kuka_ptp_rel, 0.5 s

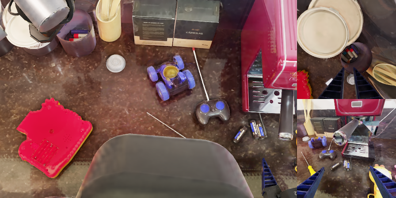R joints 66 -45 -12 -137 6 -17 -46, 238 -314 124, 92 27 -28, 28 -96 -1, 103. L joints -78 60 -55 -87 69 86 -14, 520 240 154, 35 13 -93, 81 -54 23, 22. Camera 61 -13 931, 34 2 -94, 7 -100 0

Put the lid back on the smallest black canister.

L: PTP_REL {A1 2.12, A2 7.28, A3 -1.63, A4 -12.61, A5 -2.05, A6 -2.82, A7 13.52}
L: GRIP(96.1)
